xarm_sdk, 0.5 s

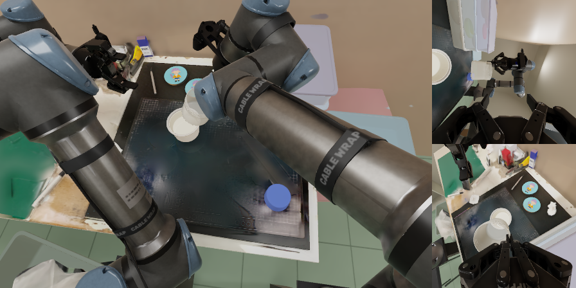R 522 105 222, 4 40 -92, 87 -47 -17, 4. L 504 306 303, -27 -96 9, 16 5 99, 88. Camera 80 5 774, 45 10 -89, 12 -99 -5
right.set_servo_cartesian([521.7, 105.0, 221.8, -169.3, -21.3, 57.6])
right.set_gripper_position(43)
left.set_servo_cartesian([504.1, 305.5, 302.9, 84.6, 8.0, -16.3])
left.set_gripper_position(850)

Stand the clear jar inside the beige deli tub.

right.set_servo_cartesian([536.3, 170.2, 180.9, -178.0, 0.2, 59.9])
right.set_gripper_position(0)
left.set_servo_cartesian([510.8, 352.4, 311.8, 89.9, 8.1, -16.7])
